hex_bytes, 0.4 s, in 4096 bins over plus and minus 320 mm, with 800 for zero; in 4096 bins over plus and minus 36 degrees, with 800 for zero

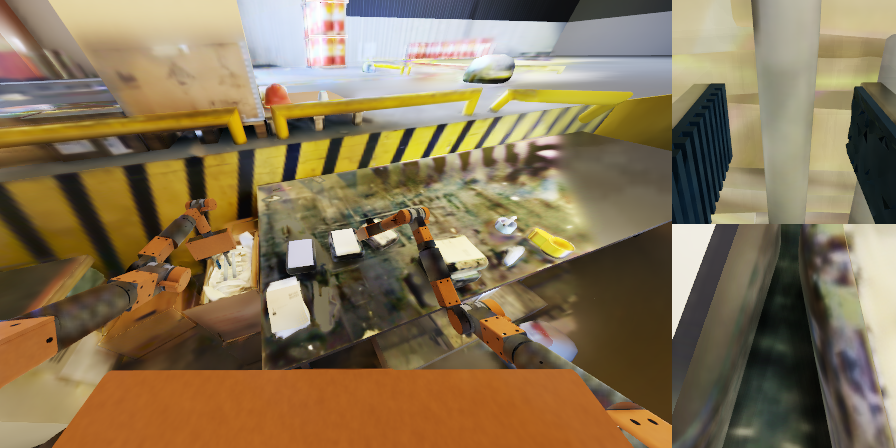R 129 611 610, -27 79 55, 90 0 43, 88. L -520 699 513, 11 97 -21, 92 -2 40, 35. Base. Camera 703, -1 67 74, 100 2 0

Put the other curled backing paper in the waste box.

80080080080080080000C7E780D7A080180681D98B800800800
